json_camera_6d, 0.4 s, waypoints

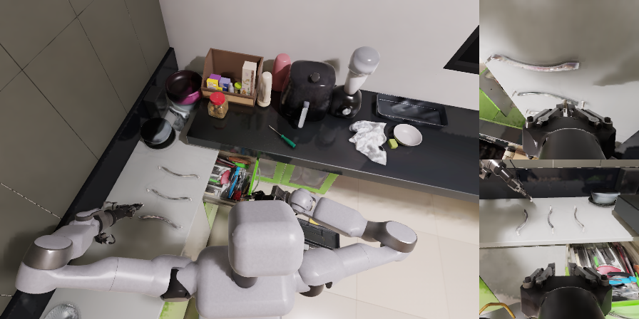R 9 194 1232, -80 9 59, 28 -81 51, 23. L -470 216 1256, 38 -14 91, -92 -16 36, 6. Camera 1268, 2 -52 -85
{"right": {"position": [0.009, 0.194, 1.232], "rotation": [-0.526, -0.572, -0.629, 0.279, -0.815, 0.508], "gripper": 0.023}, "left": {"position": [-0.470, 0.216, 1.256], "rotation": [-0.099, 0.976, 0.195, -0.918, -0.165, 0.360], "gripper": 0.006}}

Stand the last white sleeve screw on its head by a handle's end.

{"right": {"position": [0.009, 0.194, 1.232], "rotation": [-0.527, -0.572, -0.629, 0.278, -0.815, 0.509], "gripper": 0.024}, "left": {"position": [-0.520, 0.265, 1.276], "rotation": [-0.378, 0.881, 0.284, -0.852, -0.451, 0.265], "gripper": 0.000}}
